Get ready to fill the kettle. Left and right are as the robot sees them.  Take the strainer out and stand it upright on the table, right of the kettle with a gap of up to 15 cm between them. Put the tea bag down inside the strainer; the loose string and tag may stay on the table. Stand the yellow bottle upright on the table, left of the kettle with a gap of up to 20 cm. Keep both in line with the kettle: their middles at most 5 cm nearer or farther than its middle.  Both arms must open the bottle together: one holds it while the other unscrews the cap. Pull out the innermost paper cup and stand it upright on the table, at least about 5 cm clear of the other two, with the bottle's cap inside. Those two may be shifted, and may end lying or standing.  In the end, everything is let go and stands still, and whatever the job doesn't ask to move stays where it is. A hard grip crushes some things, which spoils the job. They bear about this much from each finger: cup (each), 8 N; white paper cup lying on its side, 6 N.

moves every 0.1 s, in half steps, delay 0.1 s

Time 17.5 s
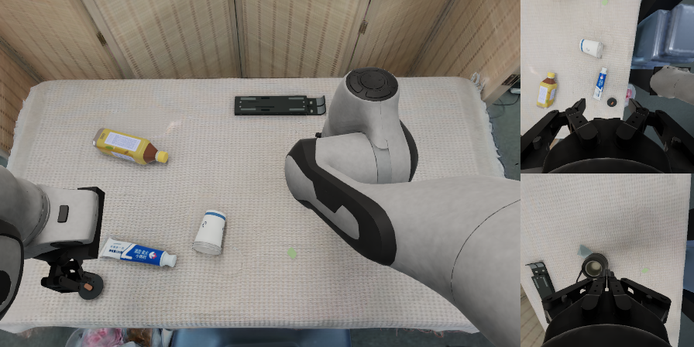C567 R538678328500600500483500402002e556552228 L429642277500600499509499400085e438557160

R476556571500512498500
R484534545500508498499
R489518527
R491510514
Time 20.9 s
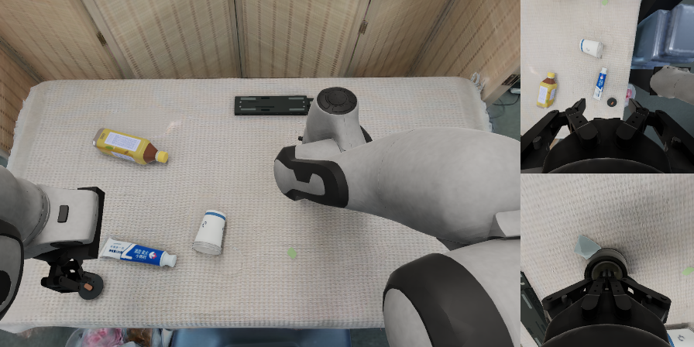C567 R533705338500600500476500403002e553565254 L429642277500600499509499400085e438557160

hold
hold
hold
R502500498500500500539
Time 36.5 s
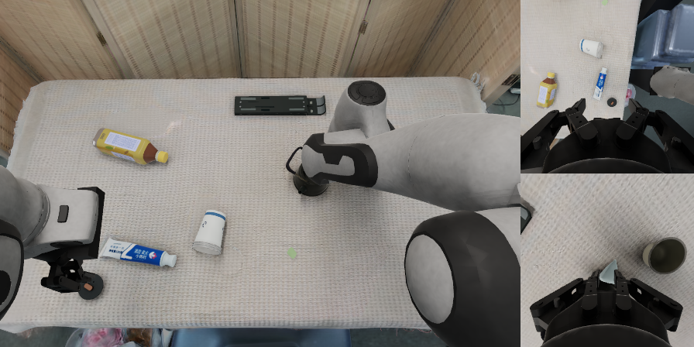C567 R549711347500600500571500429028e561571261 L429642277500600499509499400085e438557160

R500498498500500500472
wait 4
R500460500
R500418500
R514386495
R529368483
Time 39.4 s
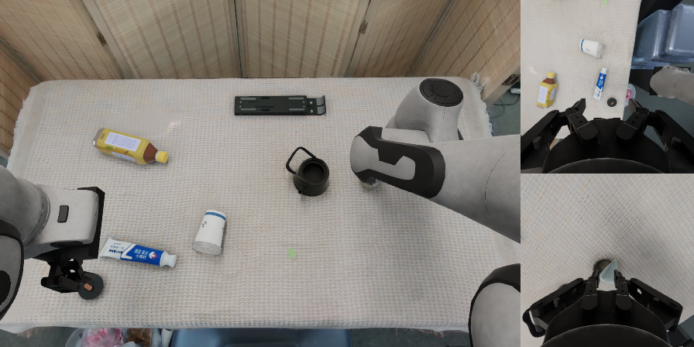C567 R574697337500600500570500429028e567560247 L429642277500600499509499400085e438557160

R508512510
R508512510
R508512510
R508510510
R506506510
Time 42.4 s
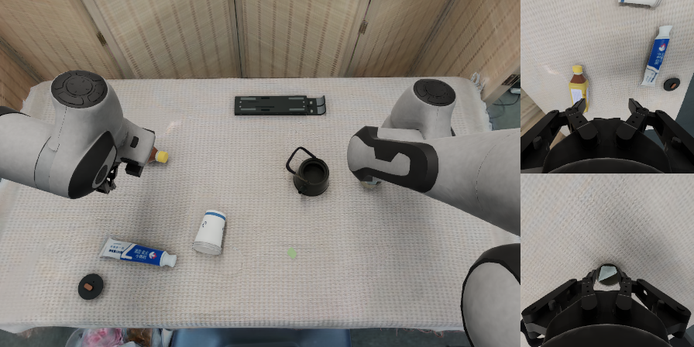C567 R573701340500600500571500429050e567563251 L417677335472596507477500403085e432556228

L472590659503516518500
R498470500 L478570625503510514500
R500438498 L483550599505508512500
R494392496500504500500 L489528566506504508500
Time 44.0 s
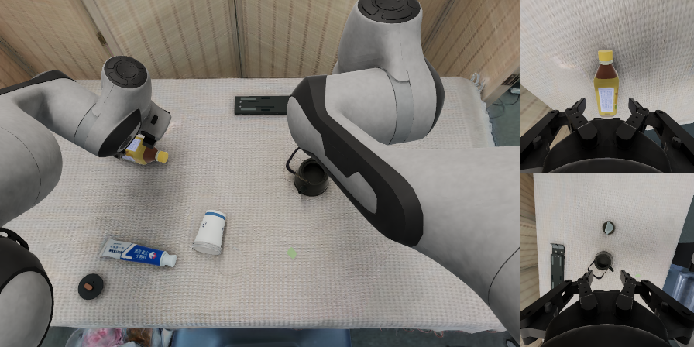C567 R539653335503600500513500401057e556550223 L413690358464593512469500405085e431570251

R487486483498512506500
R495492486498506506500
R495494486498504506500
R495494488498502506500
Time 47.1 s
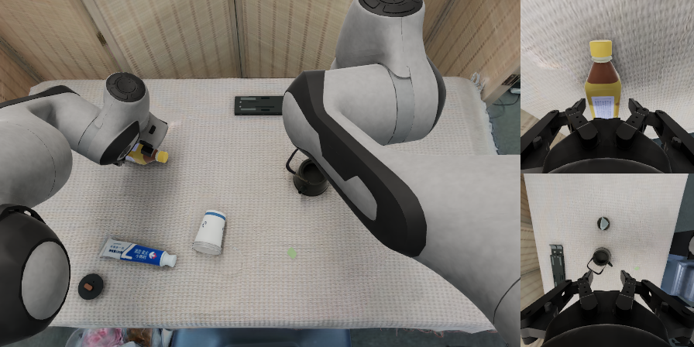C567 R537650333500600499506499400057e555550220 L407704358464593510469498405085e429577258

L487532515
L487532515
L487528515
L489522515
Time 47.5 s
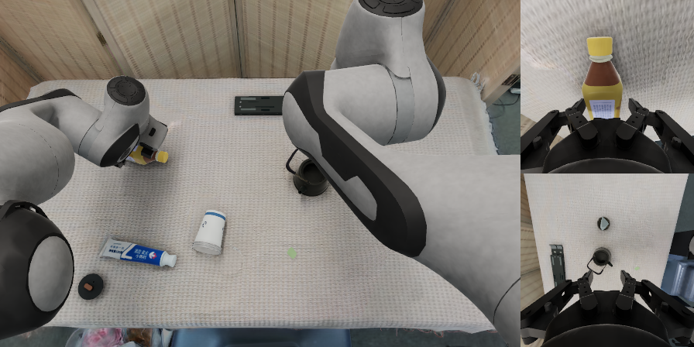C567 R537650333500600499506499400057e555550220 L406707358464593510469498405085e429578259

L491516516
L493512516
L493510514
L495510512
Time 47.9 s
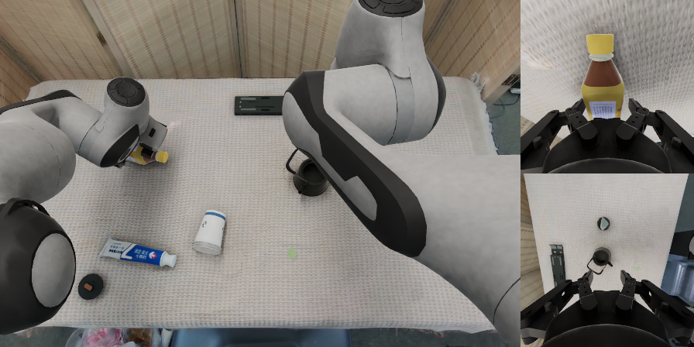C567 R537650333500600499506499400057e555550220 L406708359464593510469499405085e429579260

L498510508
L500506504
hold
hold
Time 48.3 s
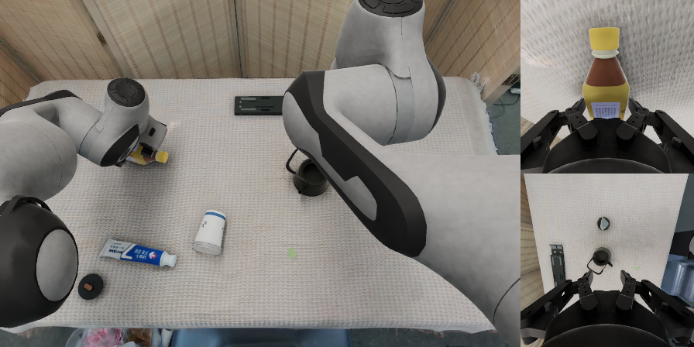C567 R537650333500600499506499400057e555550220 L405709360464593511470499405085e428581261

hold
hold
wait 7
L498498498500500500460
L498498498500500500460
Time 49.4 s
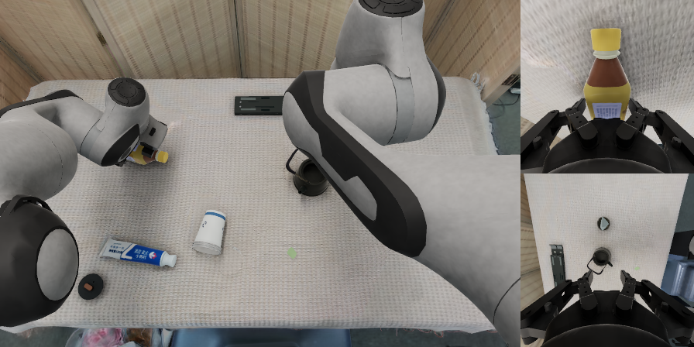C567 R537650333500600499506499400057e555550220 L405709361464593511470499405083e428581261

L500498498500500500460
L500498498500500500460
L502498498500500500460
L502498498500500500460
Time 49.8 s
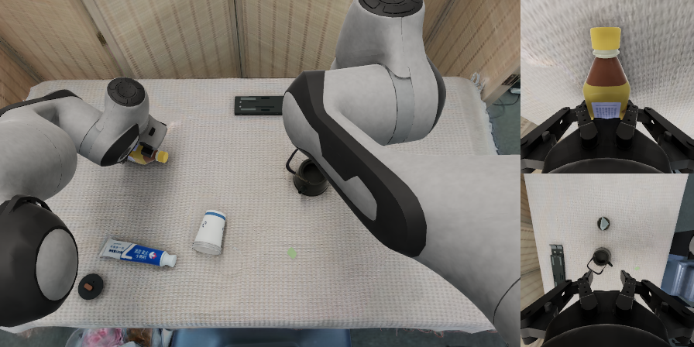C567 R537650333500600499506499400057e555550220 L405709361464593511470499405060e428581261

L500498498500500500460
L500498498500500500460
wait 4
L504468496500496490490
L506440496499494480490
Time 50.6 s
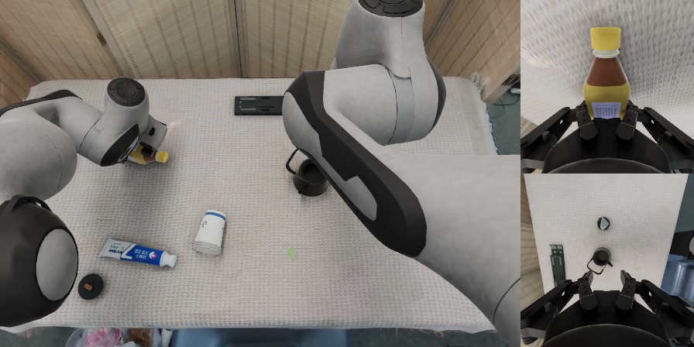C567 R537650333500600499506499400057e555550220 L405709360464593511470499405060e428580260

L508410496499492472490
L502418498499496478490
L518416491497496472490
L543424482496494462490
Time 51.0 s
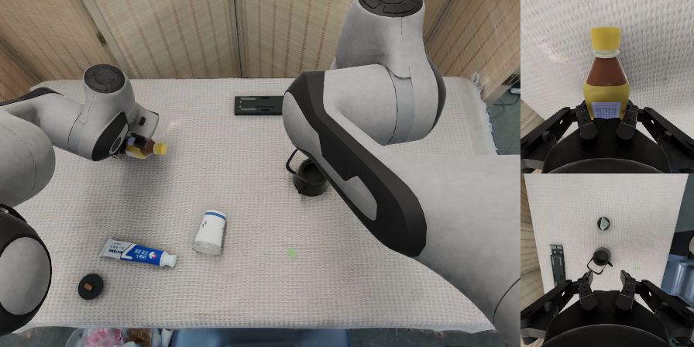C567 R537650333500600499506499400057e555550220 L406701361474596511475504403060e424576256

L573442474494494454490
L588456470496494450490
L567470475496496462490
L571478475498496462490
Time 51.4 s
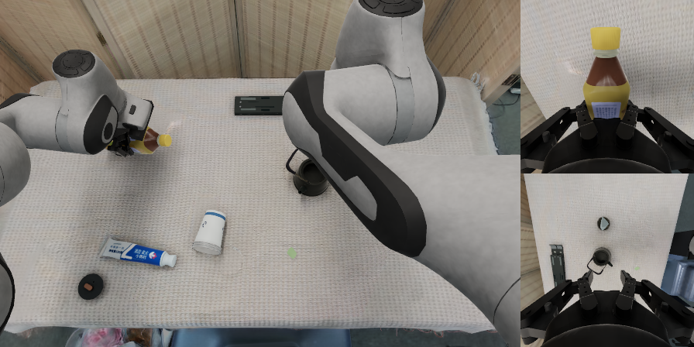C567 R537650333500600499506499400057e555550220 L417693357497600508483508402060e421571251

L577480476498494458490
L563482483500496466490
L569480481500496462490
L575476482500494458490
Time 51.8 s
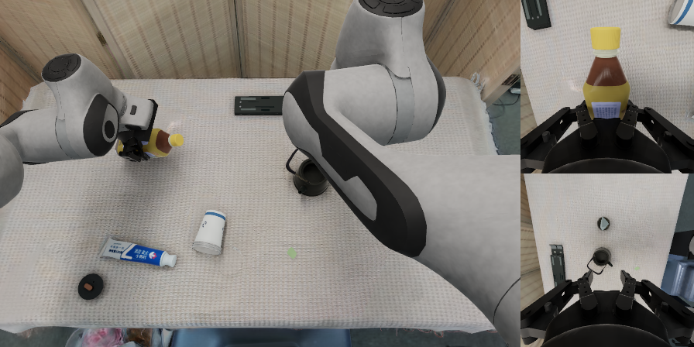C567 R537650333500600499506499400057e555550220 L427693354512599507488509401060e419570249

L563476487502496464490
L569476485502496462490
L577474486502494460490
L567476489504496464490
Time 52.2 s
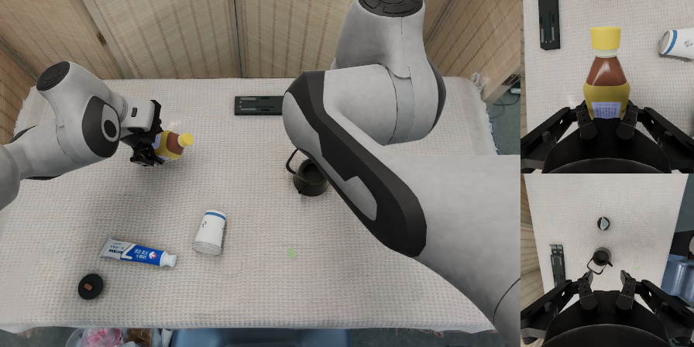C567 R537650333500600499506499400057e555550220 L438692350532595507496509400060e416569247

L571474487504494462490
L577474488504492458490
L569474491506492464490
L574474492506492462490
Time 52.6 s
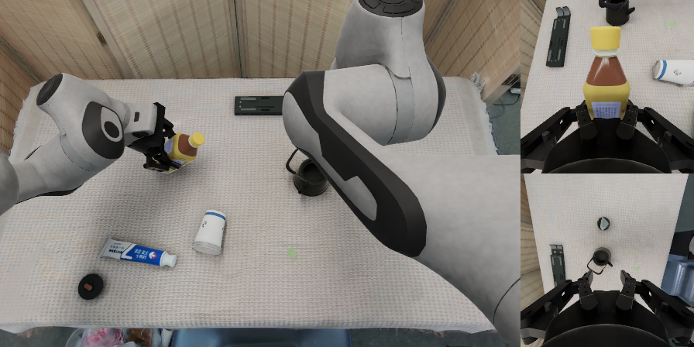C567 R537650333500600499506499400057e555550220 L450691346548587507502508400060e414568245

L580474494506492460490
L574474498506492462490
L580476498506492460490
L584476500508490458490
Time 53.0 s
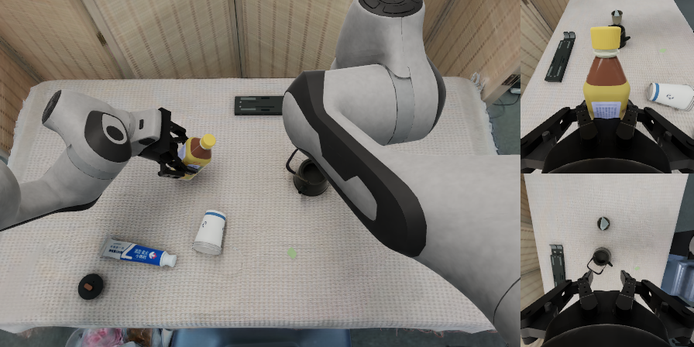C567 R537650333500600499506499400057e555550220 L459689342560580509506506400060e412568244

L582476504508490460490
R472500503 L588476502508488458490
R444500503 L590474502506488456490
R426500506 L586474506506488458490
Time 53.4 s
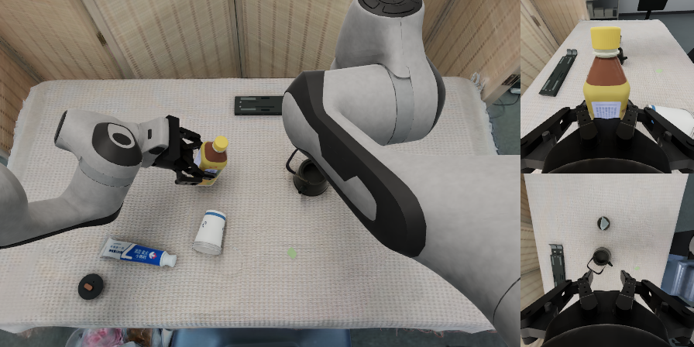C567 R536650332500600499506499400057e555550220 L472687338572569511512504401060e410569244

R409498510 L588474506506488456490
R403498515 L592472507508486454490
R411500520 L588470508508486456490
R409500522 L578488512508488458490
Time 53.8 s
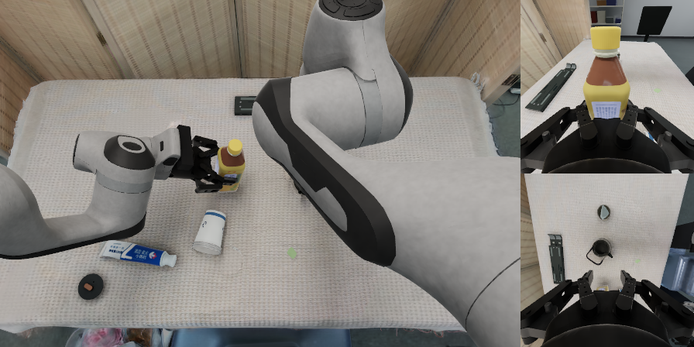C567 R524650332499600500507500400057e554550221 L485685334582556515517501401060e406572245

R413502522 L565500517508488464490
R419502522 L553510523508490466490
R443502519 L537504528507490472490
R453500520 L524500531507492478490
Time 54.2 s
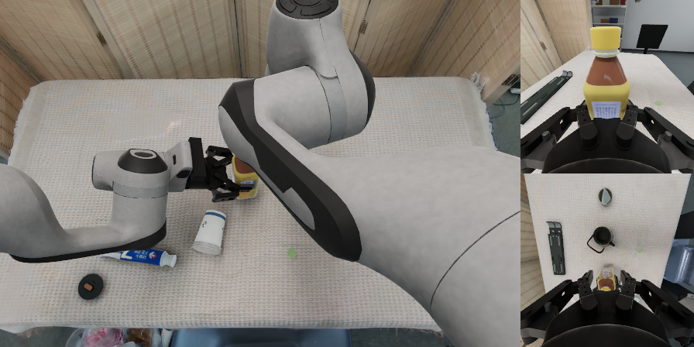C567 R511650332498600500507500400057e552551225 L494688331587546517520499402060e401577249

R463500518 L514494539507492482490
R465498516500502494500 L510488543509492486490
R467498514500502494500 L508486544509492486490
R469498513500500494500 L508488542509492488490
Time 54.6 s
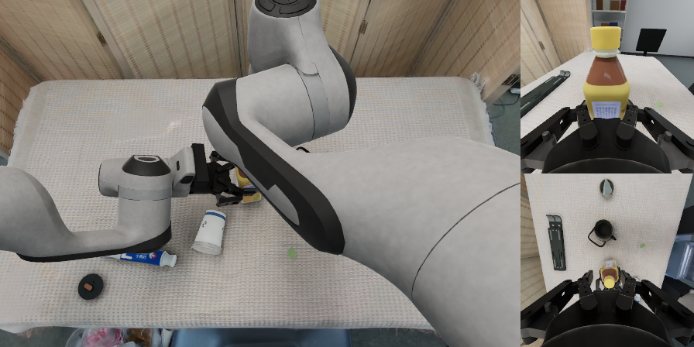C567 R505650333497600500506500400057e551552227 L495690330589543517520498402060e398581251

R473500513498500494500 L508488540507492488490
R477500513498502494500 L508492538507492488490
R479500513498502494500 L508494538507494488490
R479500513498502494500 L508496538507494488490
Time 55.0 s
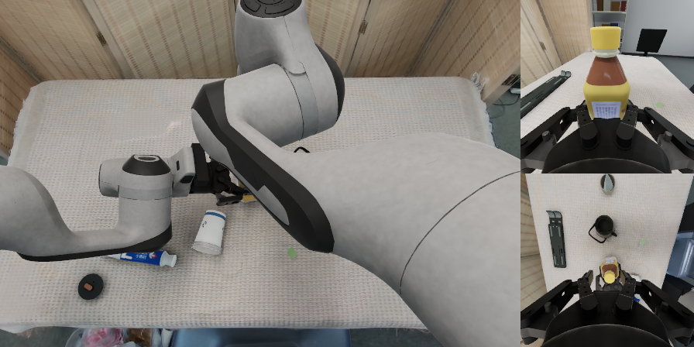C567 R501650334497600500506501400057e551552229 L495690331589542518521498402060e398582251

R483498511498500494500 L508496536507494488490
R490498509498500494500 L508496536507494488490
R494498510498502494500 L506496536506494490490
R498498508498502494500 L506496534506494490490
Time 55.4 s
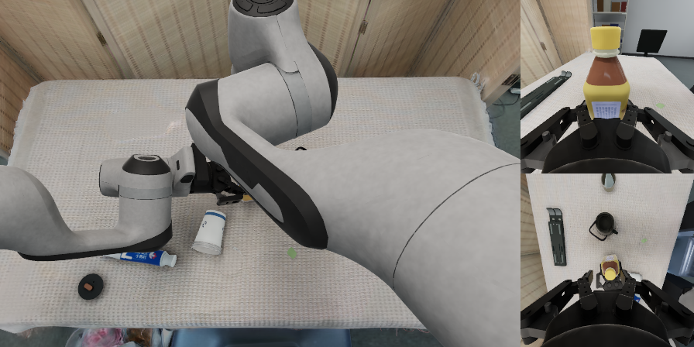C567 R499650334497600500506501400057e550553230 L495690331589542518521498402060e398583251

R498498508498502492500 L506496534506494490490
R500498508498500492500 L507496530506494490490
R498498504498500494500 L507496524504496492490
L507496514
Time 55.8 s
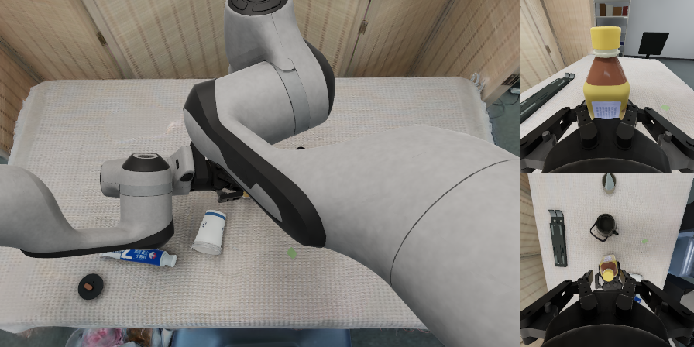C567 R499650335499600501506501400057e550553231 L495690334590539521523499403060e397585252

L506496506
L504496500
L502496496
L500496494
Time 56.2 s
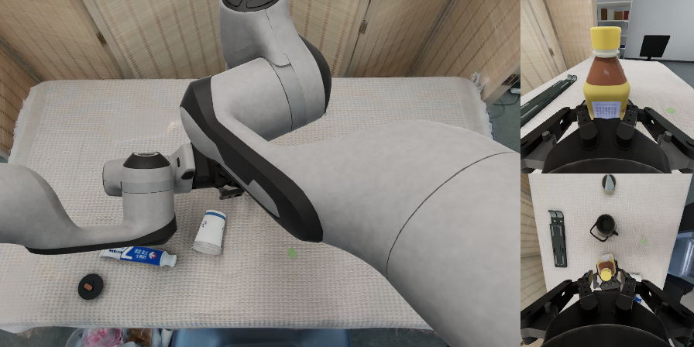C567 R499650335500600500506500400057e550554232 L496690336590537522524500403060e396587254

L498498496
L496498496
L496498496
L496498496
L496498496
L496498496
L498498494
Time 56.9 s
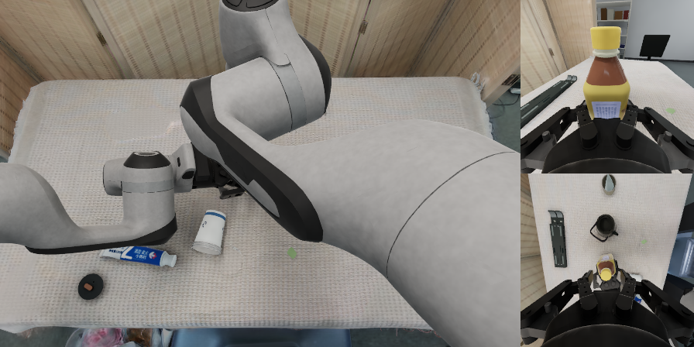C567 R499650335500600500506500400057e550554232 L496690336590537522524500403060e396587253

L500500494
L500500492
L500500494
hold
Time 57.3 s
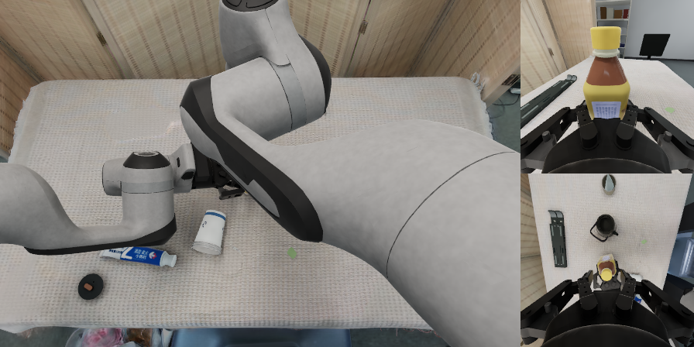C567 R499650335500600500506500400057e550554232 L496690335590538522523500403060e396586253

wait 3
R480506499
R460512502
R460512502
R464528506
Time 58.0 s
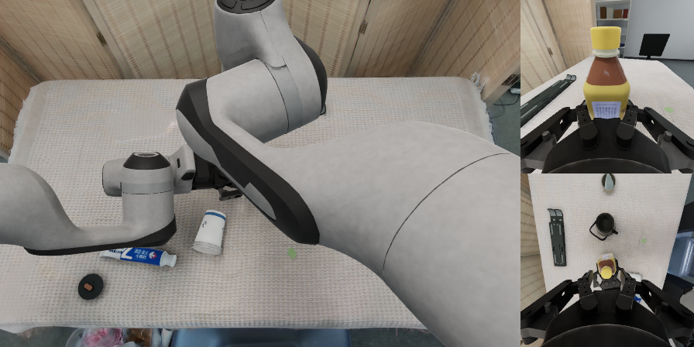C567 R496650334501600500507500400057e549554232 L496690335590538522523500403060e397586253

R473536513
R481542517
R485536519
R487534519
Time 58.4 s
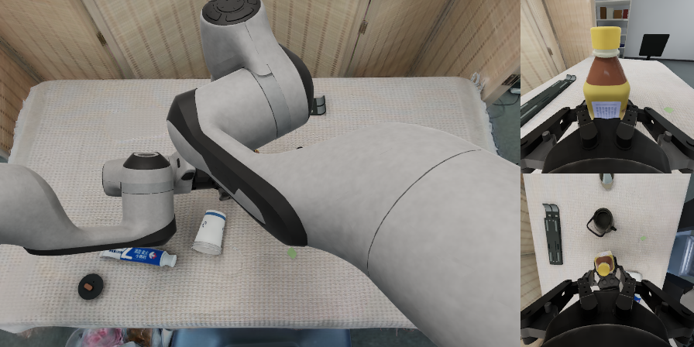C567 R494654333501600498507498400057e548554234 L496690335590537521523500403060e397586253

R489530517
R491528516
R491528514
R493530512
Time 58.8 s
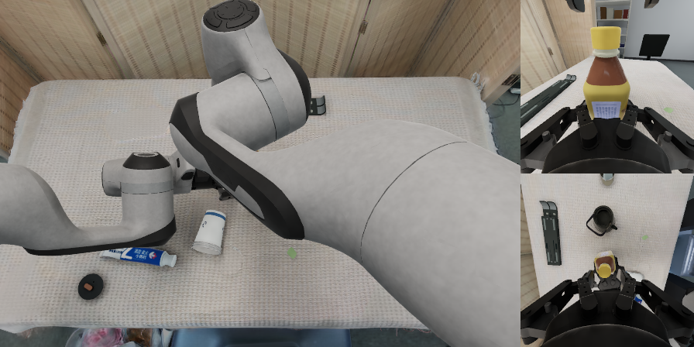C567 R493657334501600498507498400057e548555236 L496690335590537522523499403060e397586253

R494532510
R494528510
R494522510
R493516512
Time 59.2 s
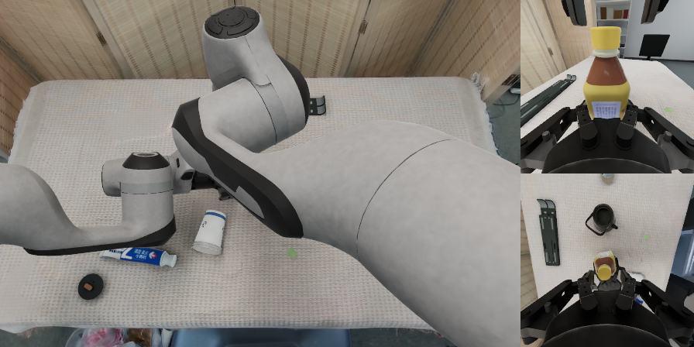C567 R493660334501600498507498400057e548556237 L496690335590537522523499403060e396586253

R493512512
R495512512
R496510508
R498508506
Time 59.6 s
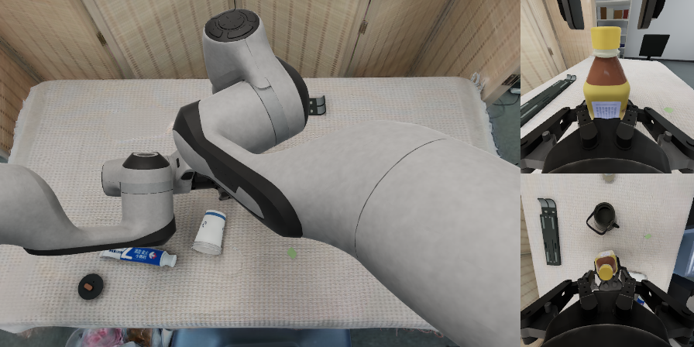C567 R493661335500600500506500400057e548556237 L496690335590537522523499403060e396586253

R500504504
hold
hold
hold
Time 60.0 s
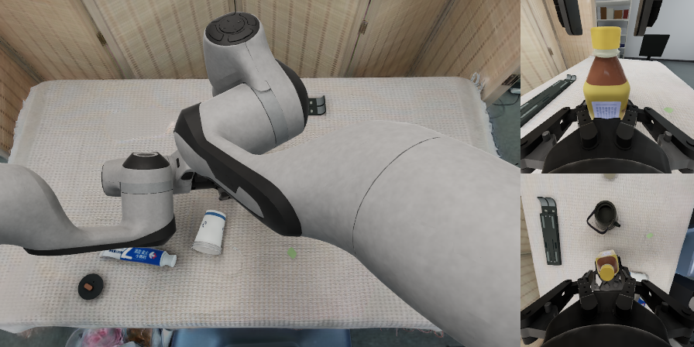C567 R492662335500600500506500400057e548556238 L496690335590537522523499403060e396586253

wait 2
R500498500500500500460
R500498500500500500460
R500498500500500500460
R500498500500500500460
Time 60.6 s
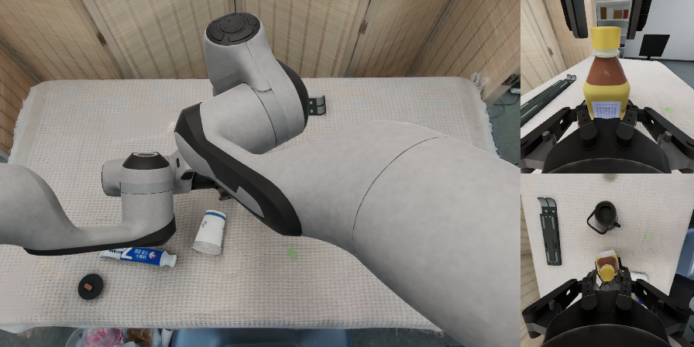C567 R492662335500600500506500400034e548556238 L496690335590537522523499403060e396586253

R500498500500500500466
R502498498498500500472
R502498498498500500472
R502498498498500500472
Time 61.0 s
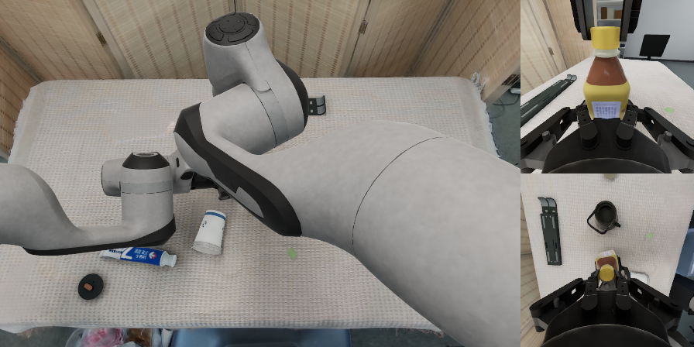C567 R492662335500600500506500400029e548556238 L496690335590537522524499403060e396586253

R502498498
R502498498
R502498498
R502498498
R502498498498476500490
R500498498498450500490
R500498498498414500490
R500498498498388500490
R500498500500374500490
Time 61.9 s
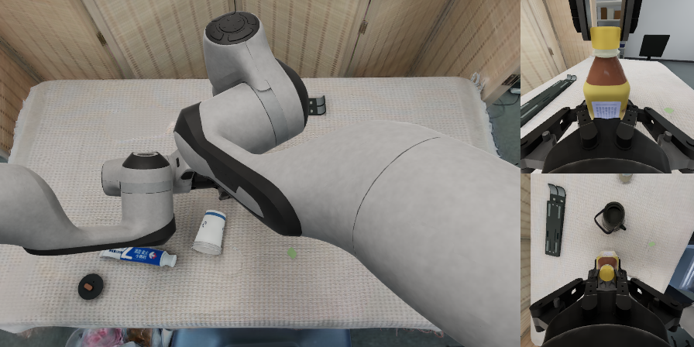C567 R492661335500600500531500405029e548556238 L496690335590537522524499403060e396586253

R500498500500368500490
R500498500500364500490
R500498500500362500490
R498500500500362500490
